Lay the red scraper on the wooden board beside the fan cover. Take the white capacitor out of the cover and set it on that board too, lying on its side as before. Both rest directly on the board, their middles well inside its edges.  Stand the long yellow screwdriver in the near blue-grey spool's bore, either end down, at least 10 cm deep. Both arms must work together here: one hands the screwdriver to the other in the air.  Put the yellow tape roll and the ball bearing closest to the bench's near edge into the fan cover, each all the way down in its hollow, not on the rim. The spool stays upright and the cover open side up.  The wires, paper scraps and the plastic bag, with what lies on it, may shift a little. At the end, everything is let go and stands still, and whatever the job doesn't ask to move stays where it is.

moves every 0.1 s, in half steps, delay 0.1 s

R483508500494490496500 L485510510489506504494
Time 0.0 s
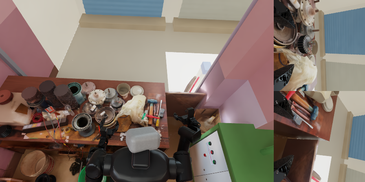C557 R595797390484560579597497523092e578789275 L449794371515525596599502484093e430773227

R468516500489480489500 L469520520478512509494
R446528499483468483489 L442518539468518517486e393534605
R431536499477460479489 L427524549458524520488e366532654
R423542500474454476482e587462542 L403526565451530529479
R420542498472450477488 L393532573443532530484
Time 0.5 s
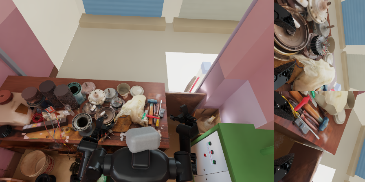C557 R581804390473574562586489550081e590784280 L438807377527561574593503464076e410774251

R420542498471450475485 L396526574447530529479
R421540500473452474489 L407526566452528525486
R419540501473450474485 L429530544460520518486
R422540502473450474489 L441526531468514517492
R428538502475454475486 L474514516484508508495e478438554
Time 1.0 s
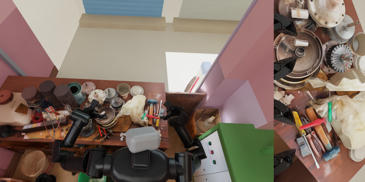C557 R562814389470590531557491582062e601774296 L420814389527587540583500444054e386757289

R430536501476456477490 L486502508495502504500e486466518
R443528503480464482490 L494500500
R456520504485472484493e483460562
R480510503493486492500e497470536
R498500505500494496500
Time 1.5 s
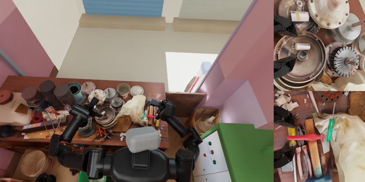C557 R547821388478597506528500596047e596765314 L417815391525590535582500442051e384750295

R508500503
hold
hold
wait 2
R496514500
R492528501
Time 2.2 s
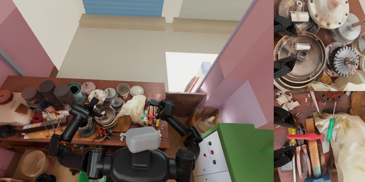C557 R548821389480598507526499596046e596764315 L417815391525590535582500442051e384750295

R489544500498500501495
R487550501498502501495e488506502
R489546500e491504504
R494536500
R496522501499500498460
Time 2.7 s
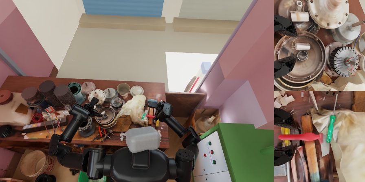C557 R545832390480598506527499596042e594766314 L417815391525590535582500442051e384750295

R497516499497500499460
R498506501500500500468
R501502502500500500484
R500502500500500500484
R500502500500500500484
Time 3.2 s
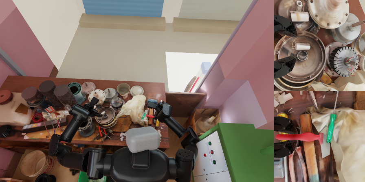C557 R545834389480598506526500596017e594766314 L417815391525590535582500442051e384750295

R516494496
R530486495
R536460495499498503490
R531438497500494504490
R518404495504476509490
R505380492505460518490 Le491484499
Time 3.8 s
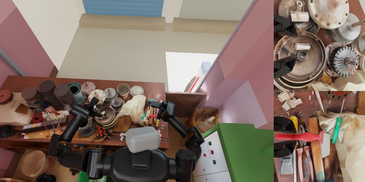C557 R551823387476597503518502598017e601762312 L417815391525590535582500442051e383750295

R468402461503456520490e553458488 Le489480500
R434432433503456520490e536474488 L492500501
R399464416500458517490
R393478421499464513490
R376492434497472510490
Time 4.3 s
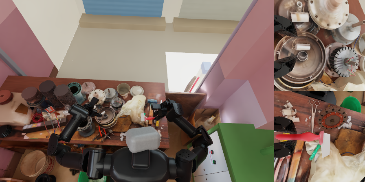C557 R537807374462592494485500599017e607757311 L417815391525590535582500442051e382748295

R367500450499480509490e450512536
R362510469500490504490e431508550 Le492482501
R366514485 Le492480501
R371532494 L494498502
R382546500500500500490
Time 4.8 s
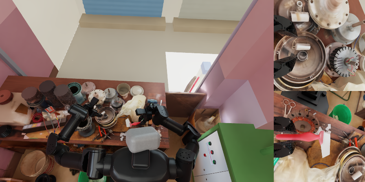C557 R504809365459591489474500597017e593762319 L417815391525590535582500442051e382746296

R424574508500508500490
R459592516500512500490
R482604515497512499490 L505516507
R480598514497512499490 L510530515e506504510
R468566510497510499490 L518548519500498500495e515516518
